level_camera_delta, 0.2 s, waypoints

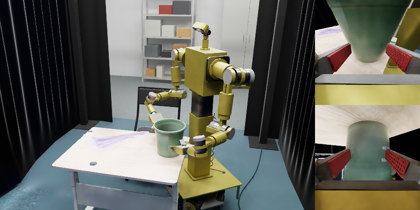R 43 873 1792, 33 35 -88, 93 0 36, 77. L 116 860 1592, -33 34 88, 94 0 35, 77. Camera 959, 0 34 94, 100 0 0

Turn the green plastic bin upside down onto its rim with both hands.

R503493495500500500499 L498499508500500500499
